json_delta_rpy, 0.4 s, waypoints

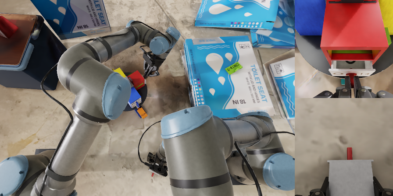R -19 -52 20, -41 20 -89, 43 90 0, 60. L 509 4 112, -34 47 -82, 81 58 -1, 8. Camera 75 7 945, 33 -1 -94, -1 -100 1

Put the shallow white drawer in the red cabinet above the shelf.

{"right": {"position": {"x": -0.1, "y": -0.2, "z": -0.1}, "grip": 0.22}, "left": {"position": {"x": -0.7, "y": 4.3, "z": 0.7}, "rotation": {"roll": -0.1, "pitch": -0.1, "yaw": 0.0}, "grip": 0.00}}
